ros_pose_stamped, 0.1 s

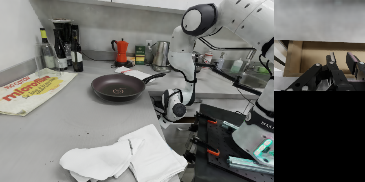R 400 -264 190, 31 -60 -73, -86 -52 6, 27. Camera 281 536 805, 35 -82 -45, -90 -43 9
pose: {position: {x: 0.3995, y: -0.2644, z: 0.1905}, orientation: {x: 0.816, y: -0.449, z: 0.304, w: 0.203}}
gripper: {position: 0.0266}

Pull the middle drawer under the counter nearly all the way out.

pose: {position: {x: 0.3902, y: -0.2435, z: 0.1763}, orientation: {x: 0.816, y: -0.470, z: 0.285, w: 0.178}}
gripper: {position: 0.0256}
